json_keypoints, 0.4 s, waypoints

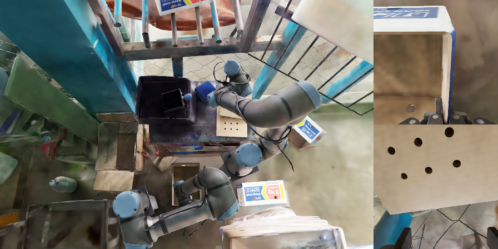R 470 -501 669, 20 -38 -90, 73 67 -12, 88. L -103 49 176, 14 30 -94, -94 35 -3, 5. Camera -101 50 2031, 28 -11 -95, -36 -93 0
{"right": {"points": [446.4, -455.8, 777.4, 430.9, -537.3, 675.4, 509.6, -465.2, 662.5]}, "left": {"points": [-120.1, 12.5, 289.1, -114.9, 53.3, 175.7, -91.3, 44.6, 176.4]}}

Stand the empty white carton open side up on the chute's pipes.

{"right": {"points": [446.2, -455.8, 777.4, 430.8, -537.4, 675.5, 509.5, -465.2, 662.6]}, "left": {"points": [-126.5, 22.0, 434.8, -117.3, 62.2, 321.7, -98.8, 54.4, 322.2]}}
